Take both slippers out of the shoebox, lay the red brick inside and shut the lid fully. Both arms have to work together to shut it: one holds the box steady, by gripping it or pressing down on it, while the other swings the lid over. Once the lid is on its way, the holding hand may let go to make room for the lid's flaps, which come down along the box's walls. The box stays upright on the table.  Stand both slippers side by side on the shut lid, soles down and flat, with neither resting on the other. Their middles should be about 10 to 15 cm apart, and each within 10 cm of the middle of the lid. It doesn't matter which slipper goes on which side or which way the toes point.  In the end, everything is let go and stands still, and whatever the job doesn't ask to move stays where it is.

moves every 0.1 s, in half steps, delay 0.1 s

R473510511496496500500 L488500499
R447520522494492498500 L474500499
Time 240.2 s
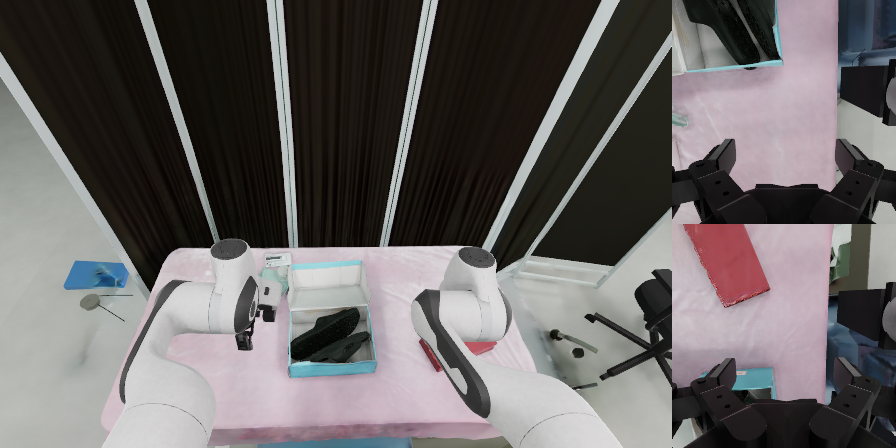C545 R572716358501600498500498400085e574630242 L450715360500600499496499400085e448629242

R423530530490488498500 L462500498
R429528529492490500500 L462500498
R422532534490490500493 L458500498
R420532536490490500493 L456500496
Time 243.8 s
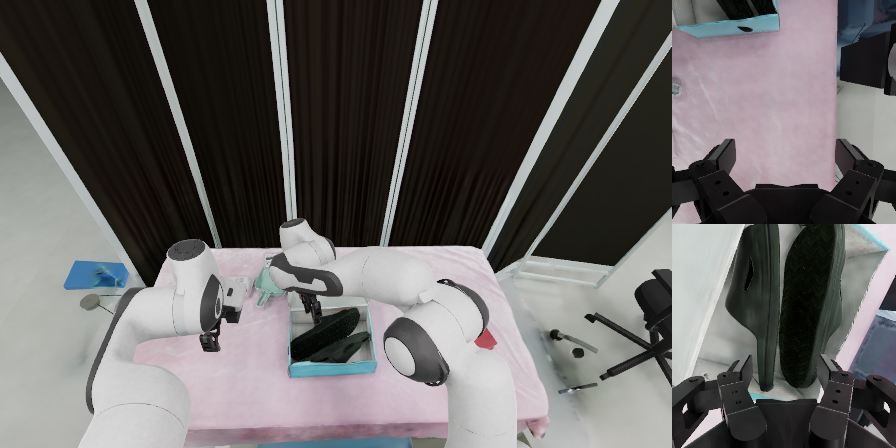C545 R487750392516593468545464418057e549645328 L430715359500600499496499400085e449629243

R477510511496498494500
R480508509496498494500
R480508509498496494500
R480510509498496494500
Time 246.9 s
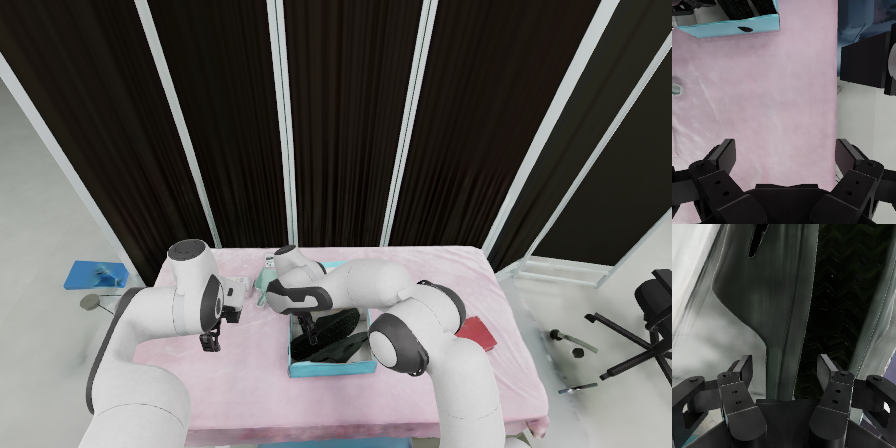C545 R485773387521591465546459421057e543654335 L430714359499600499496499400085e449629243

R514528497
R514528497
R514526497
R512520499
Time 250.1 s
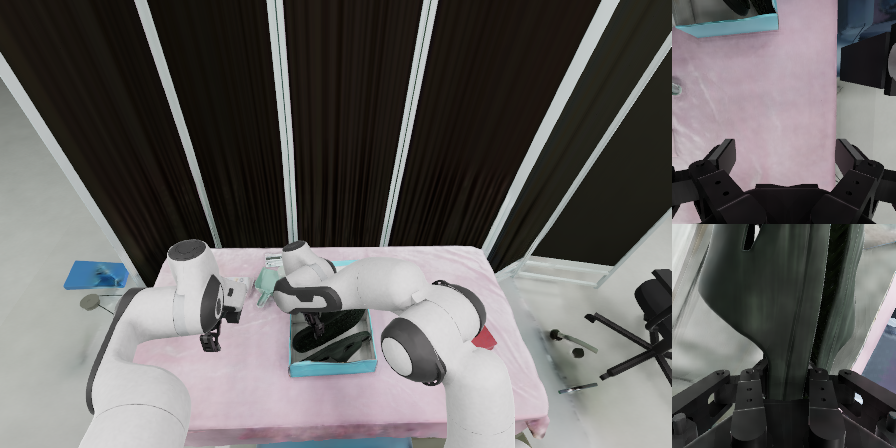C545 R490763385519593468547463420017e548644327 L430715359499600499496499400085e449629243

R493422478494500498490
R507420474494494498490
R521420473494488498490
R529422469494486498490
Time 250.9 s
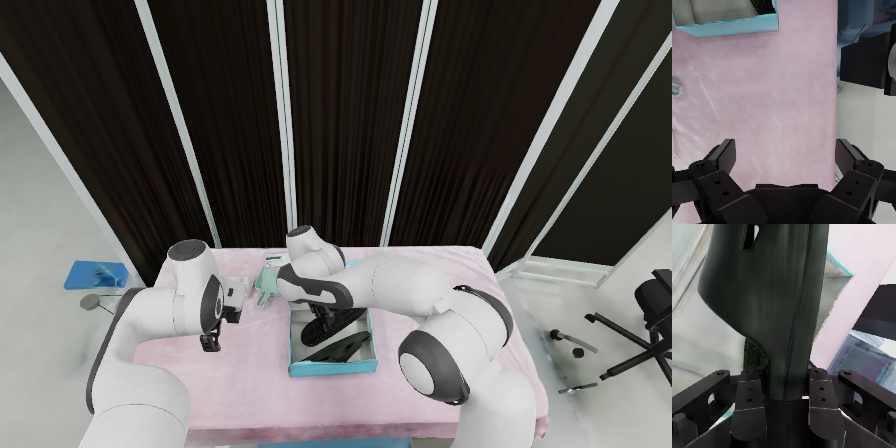C545 R499745382523592469557462427017e554635317 L430715359499600499496499400085e449629243

R590490454500462494490
R582490458502464496490
R584490460504462496490
R586490462504462496490
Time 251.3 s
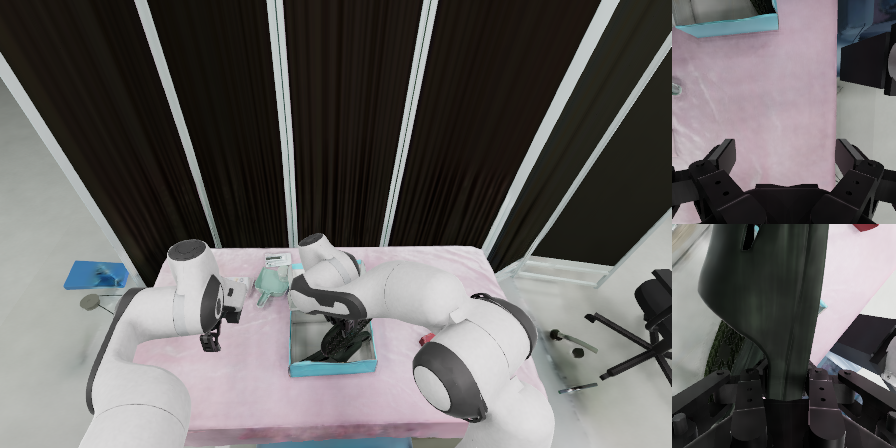C545 R513745376529591471568459439017e558630310 L430715359499600499496499400085e449629243

R582488464504464496490
R584488464504462496490
R586488466504460498490
R584488468506462498490
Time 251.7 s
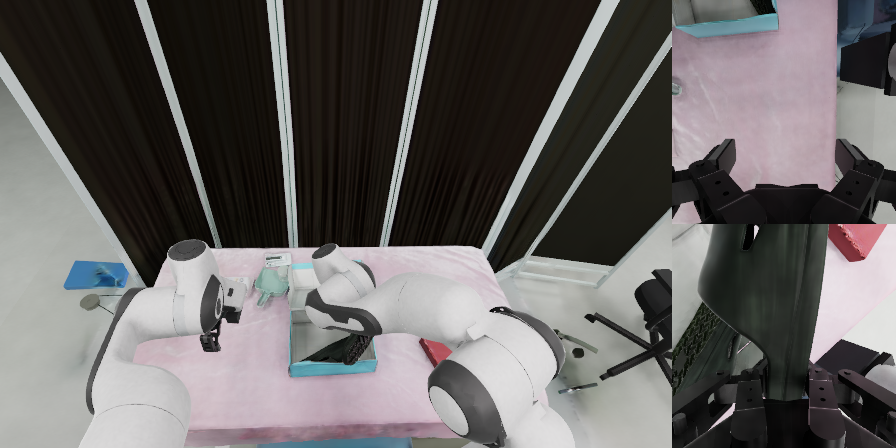C545 R526745372534591476578459453017e561626300 L430715359499600499496499400085e449629243

R586488468506462496490
R590486468506462496490
R583486470506464496490
R585486472506462496490 L524514505500494500500
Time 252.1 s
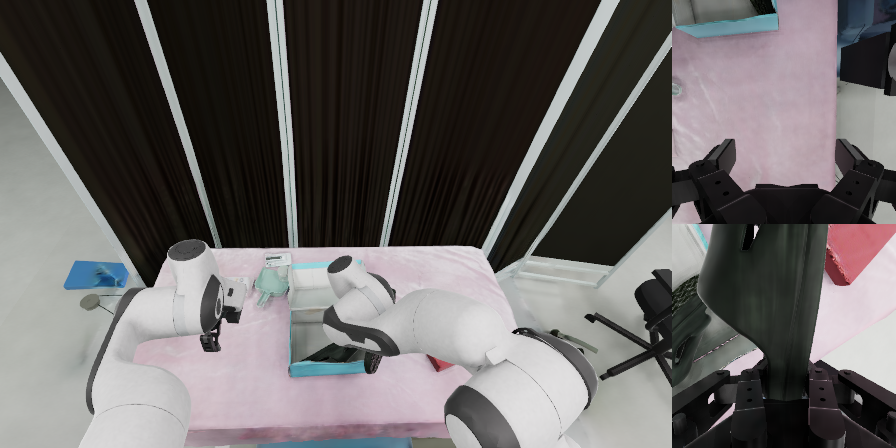C545 R539746367538591483585459468017e565623290 L430715359500600499496499400085e449629243

R587486472506462496490 L548526508500490500500
R583486474506462496490 L564534511500488500500
R585486474506462496490 L571542517502486502500
R587486474506462498490 L573546521502484502500
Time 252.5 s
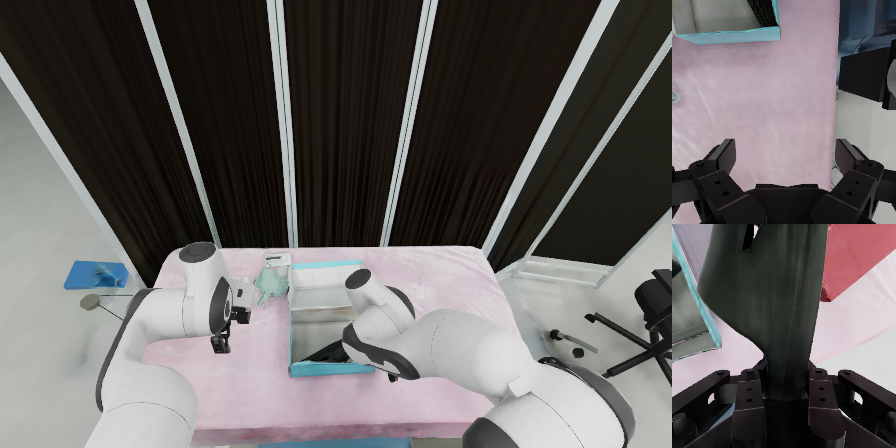C545 R552746363540591490590459484017e568622279 L437717359501600498501498400085e449629243

R583488476506464498490 L567544521502484502500
R571512481506468496490 L571548523502484502500
R557536485506474496490 L573550525502484502500
R541546490506480496490 L567546525502486502500
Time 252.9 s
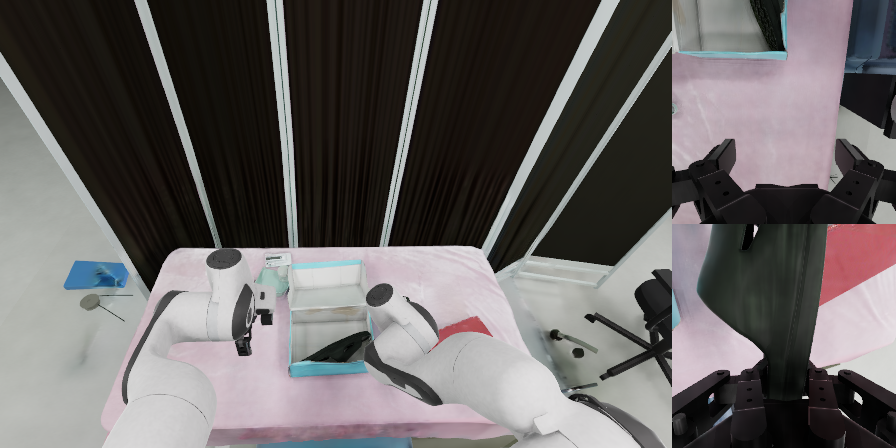C545 R564748359541591497591459499017e571622269 L448723360501600499509499400085e449628245

R522562497504486496490 L569548525500484502500
R508572506504492496490 L573548525500484500500
R497574512 L569546525500484500500
R493584516 L573548525500484500500
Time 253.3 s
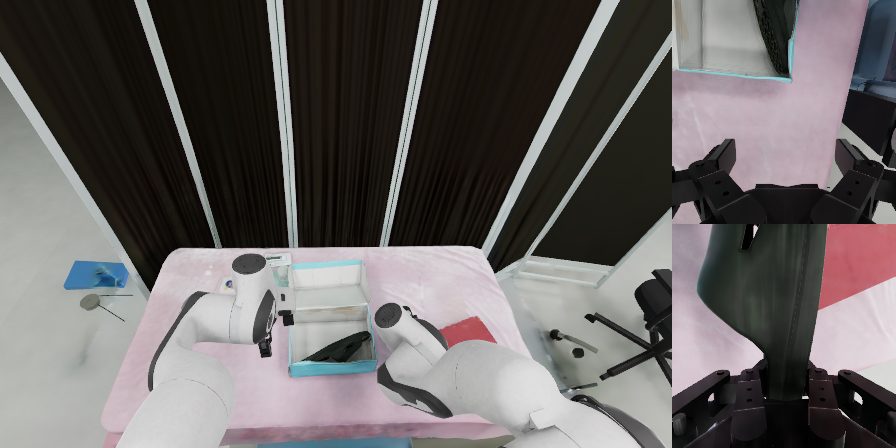C545 R569758356541591502591459506017e571622271 L459729362500600499517499402085e450627249

R489590518 L575550527502484502500
R487586517 L571548525502486500500
R485578515 L575550526500484500500
R483564517 L575548526500484500500
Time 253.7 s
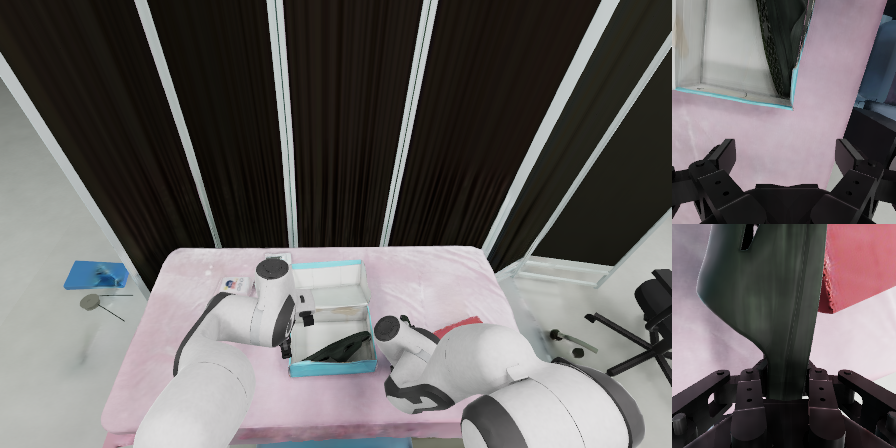C545 R570770354542591502591458507017e570622284 L470734364500600499525499403085e451625255

R483552521 L571546527500486500500
R485534527 L553534526500490500500
R485518529504504498490 L547528526500492498500
R487508531504504498490 L543522528500492498500
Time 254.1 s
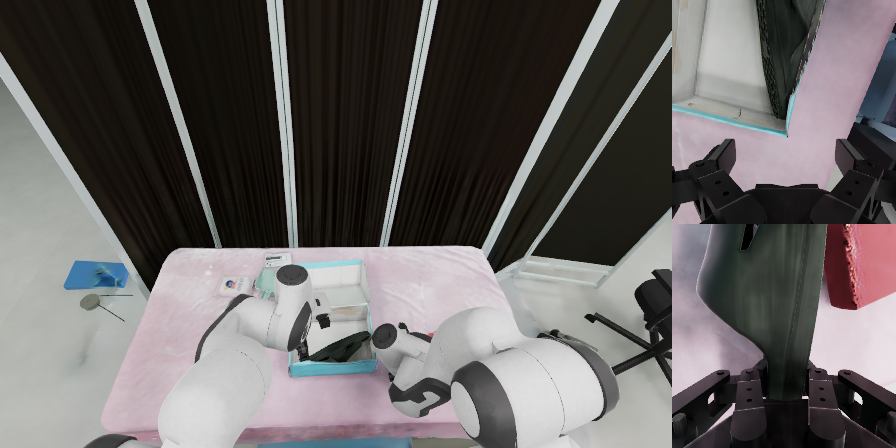C545 R569778353542591501591459507017e569624294 L479740364499600500532500405085e453623262

R487502529506502498490 L541522526500494498500
R487502525504502498490 L539520526500494498500
R489502526504502498490 L537520524
R489504522 L533518524500496498500
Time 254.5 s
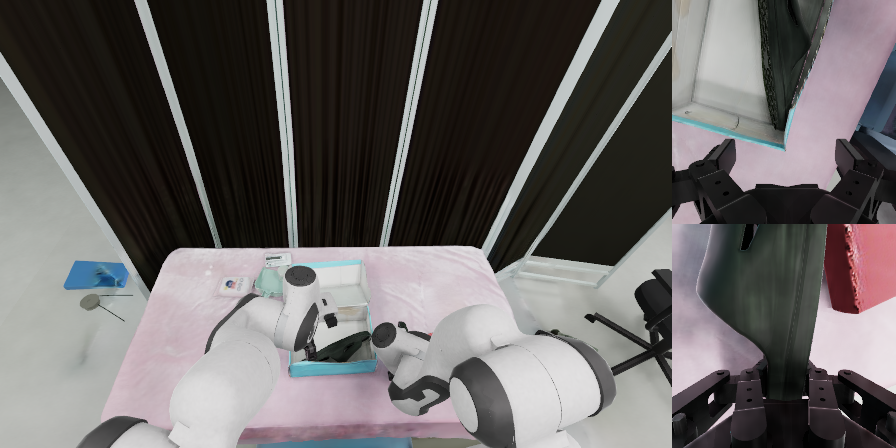C545 R569778354541591501591459506017e569624296 L483742365500600500536500407085e454623265

R493504516 L531516521
R498504506 L529516521500496498500
R502500500 L529516521
R504498498 L525514519
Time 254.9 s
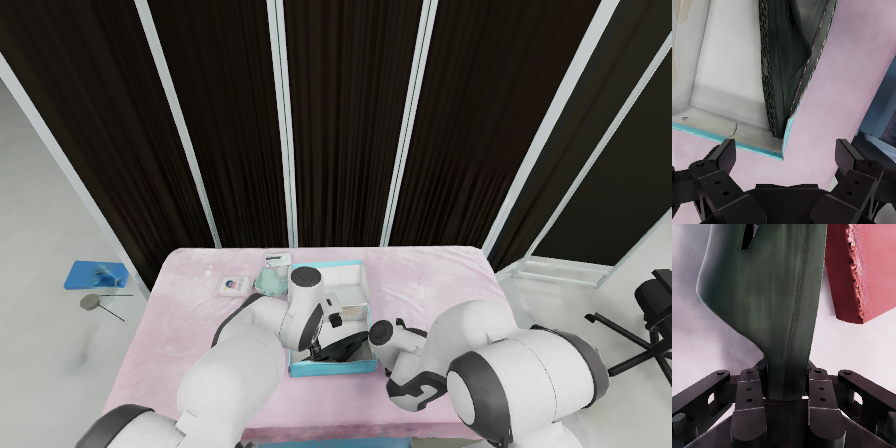C545 R567778357541591502591459505017e569625298 L486744366499600499538500407085e455622268

R506498496 L521512519
R506498496 L517508519
R506498496500500498540 L515506519
R504498496500500498540 L513506519
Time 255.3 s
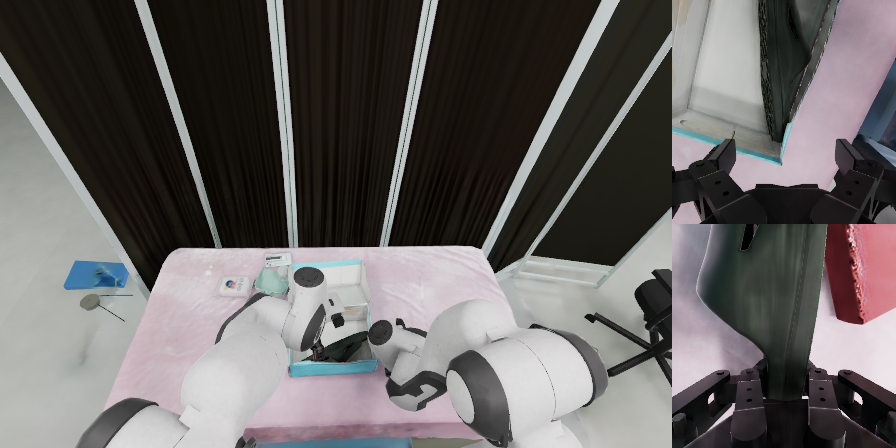C545 R567779357541591502591458505017e569625298 L488745366500600499538500408085e455622269

R504498496500502498540 L513506517
R502498498500500498536 L511506515
R500498500502500500527 L508506510
R498498500502500500518 L502504506
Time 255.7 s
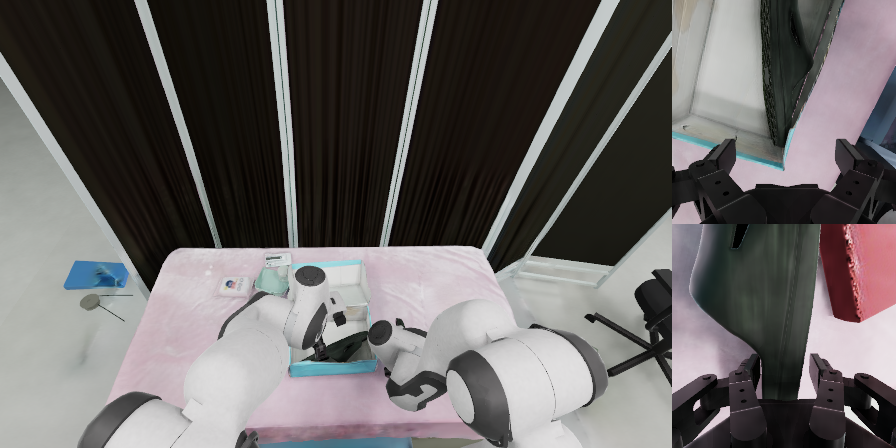C545 R568778357543590502590457505048e569625298 L489745368500600500538500408085e455622271

R498498500502500500509 L498502504
L496498502
L496498500
L494496500
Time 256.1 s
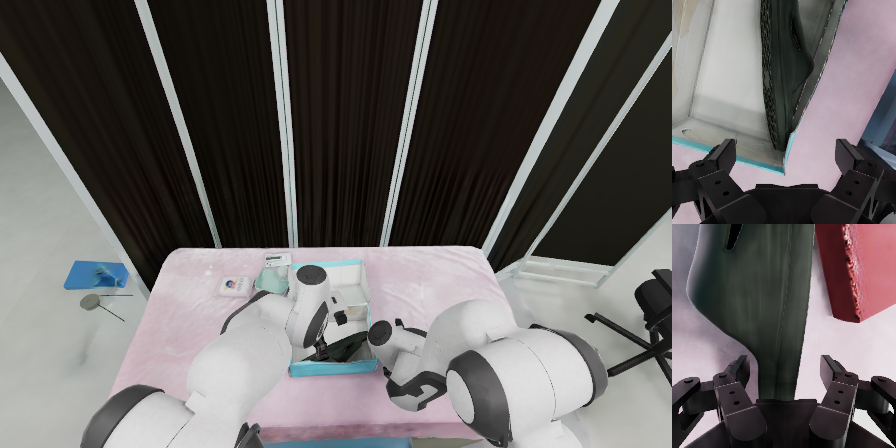C545 R568778357543590502590457505062e569625298 L490746369501600499538499408085e455622273

L494498500
L496498500
L496498498
hold
hold
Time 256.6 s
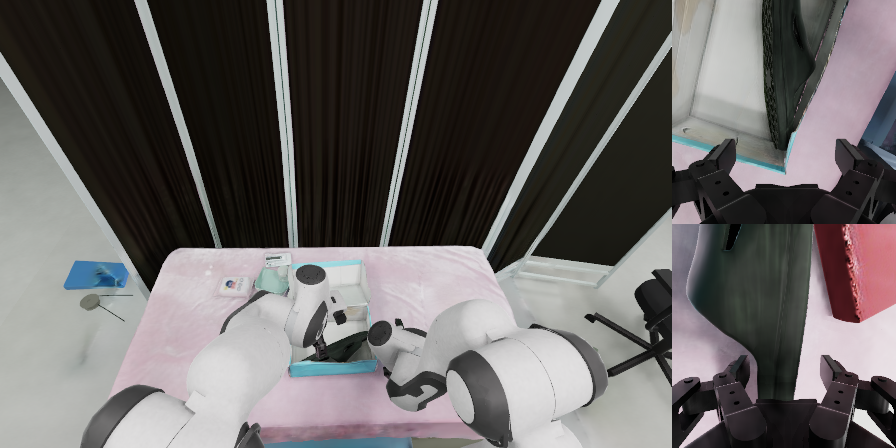C545 R568778357543590502590457504062e569625298 L489746369501600499538499408085e455622273

hold
L498498498
L498498498
hold
hold
L498500498
L496500496
L496502496
L498502496
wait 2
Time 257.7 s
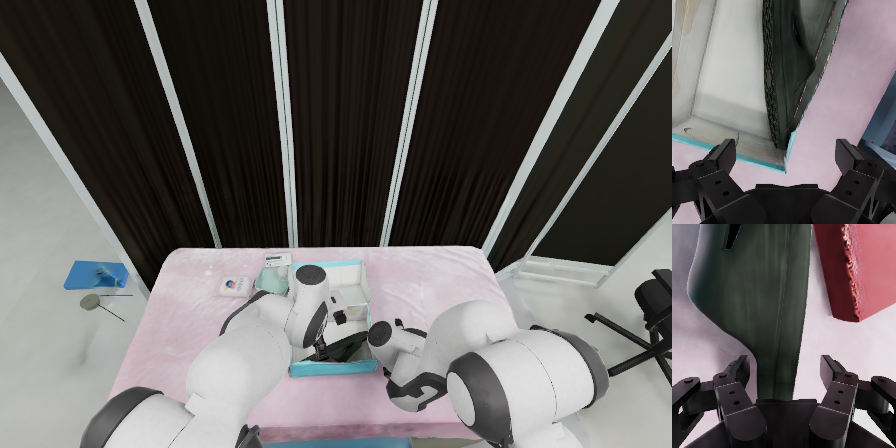C545 R568778357543590502590457505062e569624298 L489745369500600500538499408085e455622272

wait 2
R486474497498500506500
R474446495497500512500
R464424494497498516500
R462406492499496518500 L522504511
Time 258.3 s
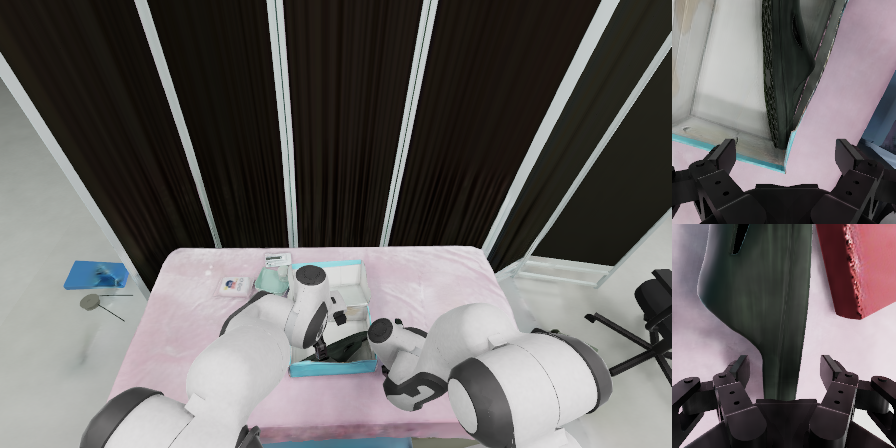C545 R565776357539592501592461503062e569624294 L489745369500600500538500408085e456622272

R467400488499494518500 L541510522
R471400483497494516500 L559514533
R500416506495492524492 L578522548500498500493
R525434529493488530492 L589528558498498500493
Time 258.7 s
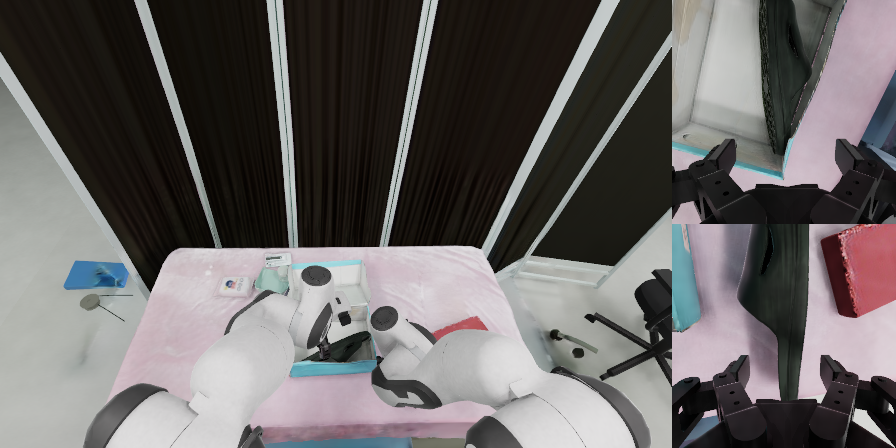C545 R558762357530595503595470503061e570622277 L493746369500600500537500407084e456622274

R538458534491488528495 L578530556498498500495
R552480544489488528491 L577532558
R552494554487486527491 L575532558
R551500566489484530491 L576532556
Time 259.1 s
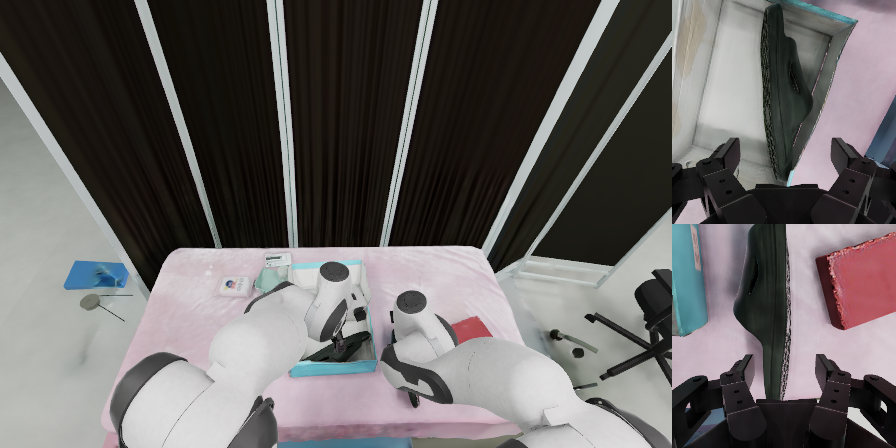C545 R564755362517598502598483507050e574622270 L504748374500600500537500407078e458623284

R555506577489484530490 L574542551498498500494
R558510585489484530491 L568554547498498500494
R558514585489484530493 L564562543
R560516589489484530491 L548574534
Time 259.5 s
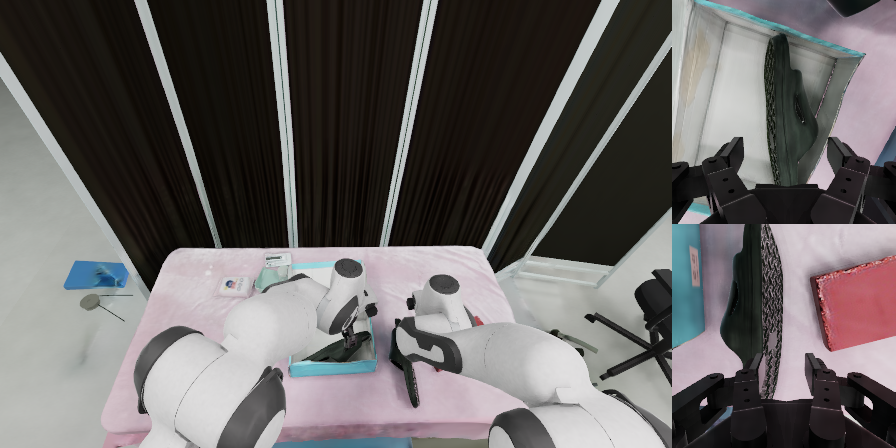C545 R572753371503600500599498513036e577622276 L512752379500600500537500407072e460624294

R560518587489484528491 L537580526
R560516585489482528494 L525584519
R560516585487482527491 L519580513
R562514587487482529491 L516576511
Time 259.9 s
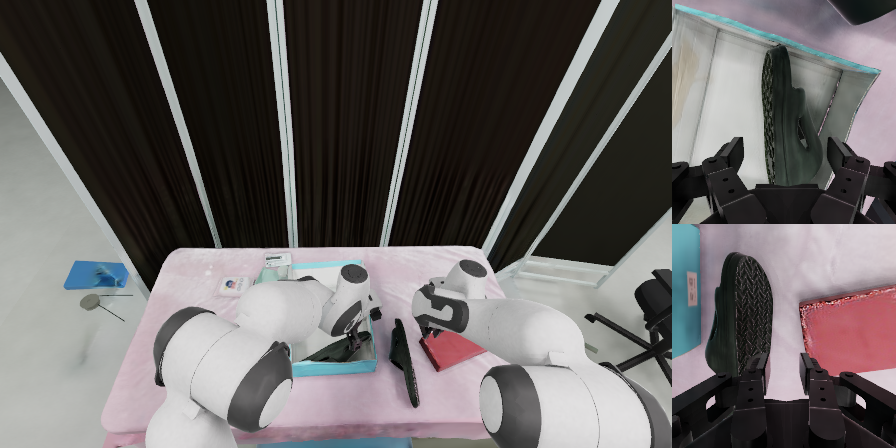C545 R581754382489599497598512519026e578623288 L515761380500600499537499407072e461627304

R564514587489482528493 L514572511
R568516589489482530491 L514572509
R570518587489482530491 L514572505
R568518583491482530493 L512570505
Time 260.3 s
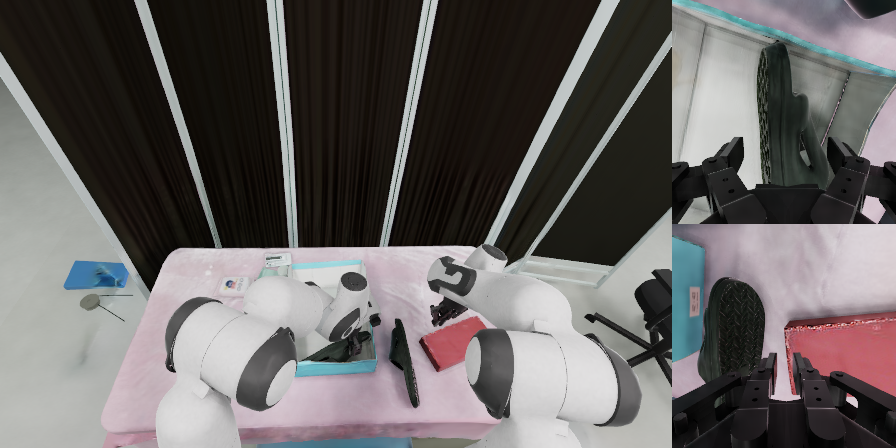C545 R589753392476597492594525524012e578626302 L516770380500600499537499407072e462630311

R553520569493486524500 L512556505
R545520560493486520491 L510540506
R536518552495488520491 L510528508
R532514548495488520491 L508520508
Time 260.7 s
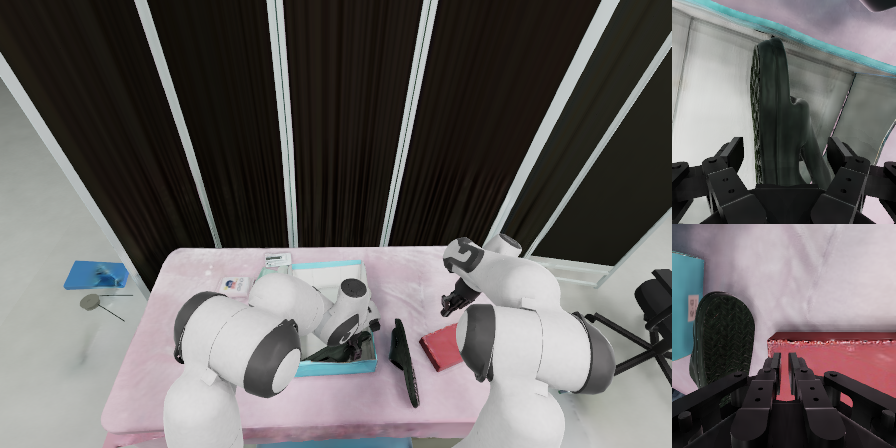C545 R597754400467594488590535527005e579631314 L516775379500600499537498407072e463632315

R530512543497490518500 L510520508
R528512539497490516500 L510520508
R522514533497492516500 L510520508
R519514529497492516499 L510518506
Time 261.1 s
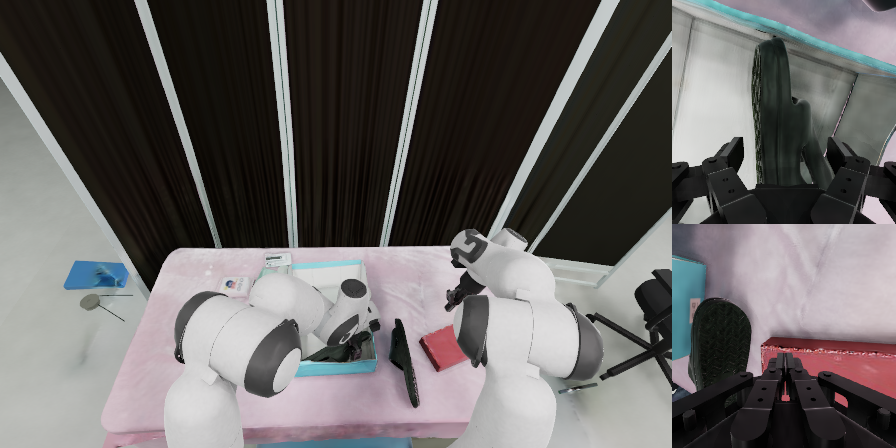C545 R600754405463592485587540529001e581634320 L516776380500600499537499407072e463633316

R517514529499492514499 L508514504
R517514527499492514499 L506510502
R515512525499492514499 L504506500
R511512521499492512499
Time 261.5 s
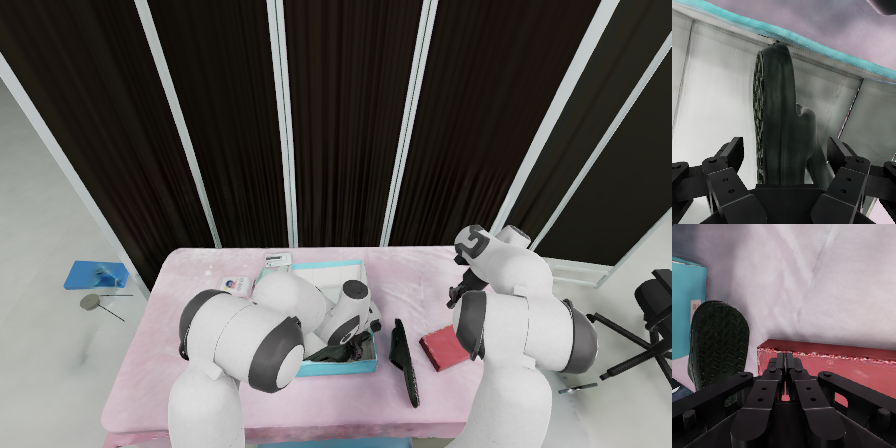C545 R602754407461591484586542529001e582637324 L517777381500600499538500407072e464634317

R507514516501494512499
R503514514502494510499 L500498498500500500460
R502512510502494510499 L500498498500500500460
R502512510502494510499 L500498498500500500460
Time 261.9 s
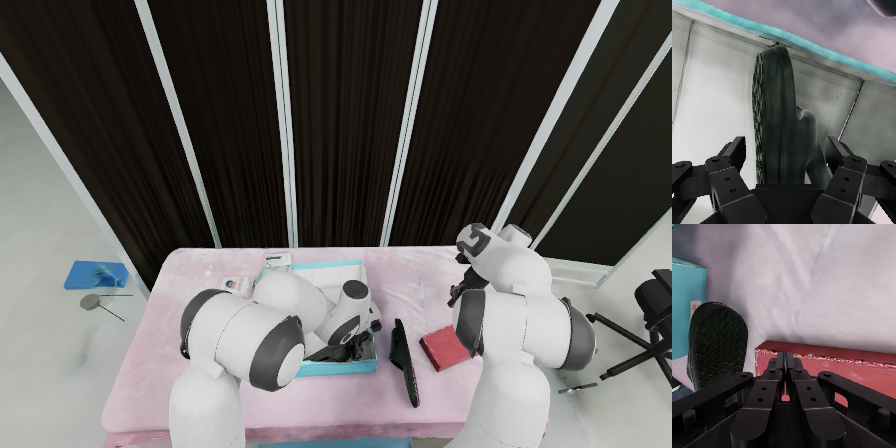C545 R603754409460590484585543530001e583638325 L517778380500600499538499407064e464634318

R502512508502494510499 L496496502502500500460
R504512508500496508499 L494496504502500500460
R504510506 L494496502502500500460
R502504504 L494496502500500500460
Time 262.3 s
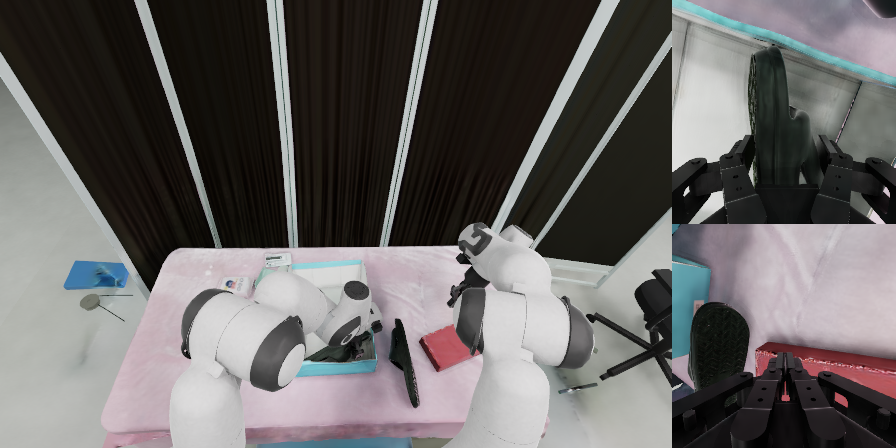C545 R604755409457589483583546532001e584639327 L518778380500600499538499407053e464634318

L494496502
R498496502 L494496502
R496496500 L494496502
R498496498 L494496502
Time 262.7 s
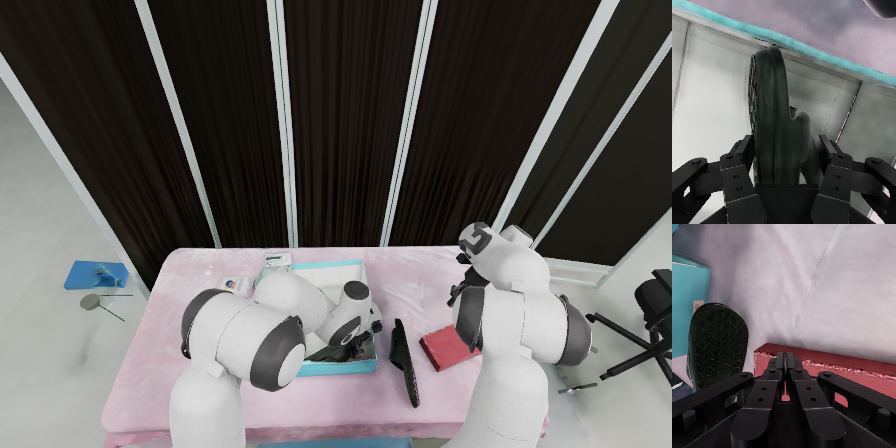C545 R604756410456588483582547532001e584640328 L518778380500600499538499407053e464634318

R498498496 L494496502
R500498496 L496496502
R500498496 L496496500
R500498496
R500498496
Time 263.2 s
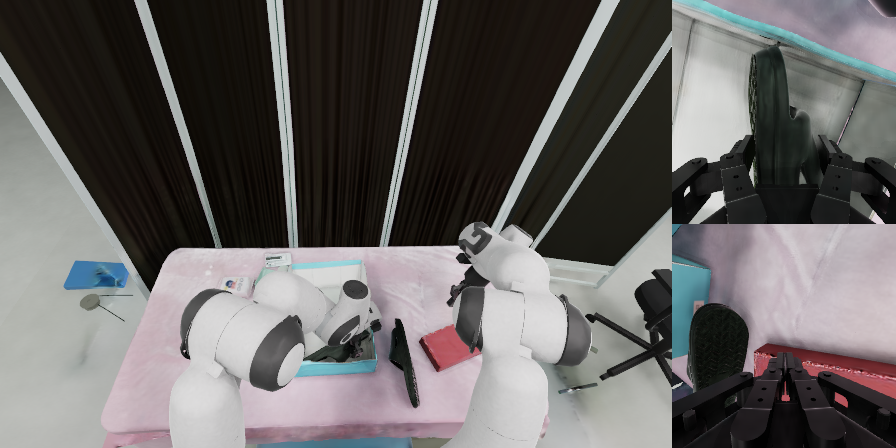C545 R604756410456588483582547532001e584640328 L517778381500600499538499408053e464634318

R500498496 L500498496
R500498496 L502498496
R500498496 L502498496
R500498496 L502498496
R500498496 L502498496
R500498496 L502498496
R500498496 L502500496
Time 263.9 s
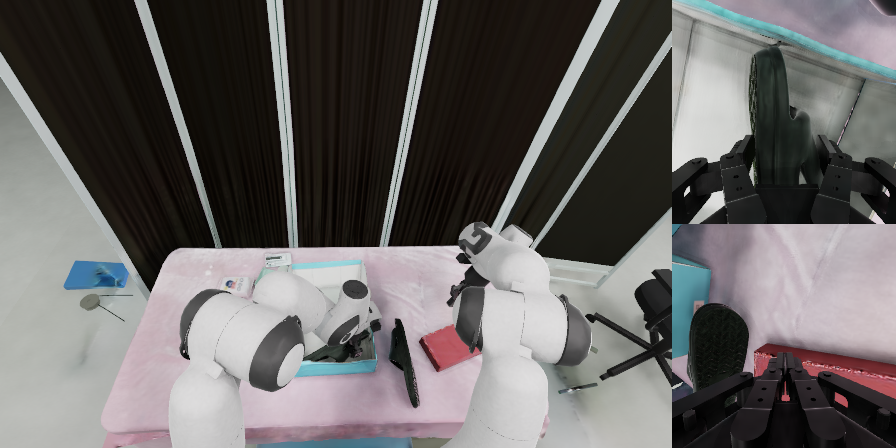C545 R604756410456588483582547532001e584640328 L517778381500600500538500407053e464634318

hold
hold
hold
hold
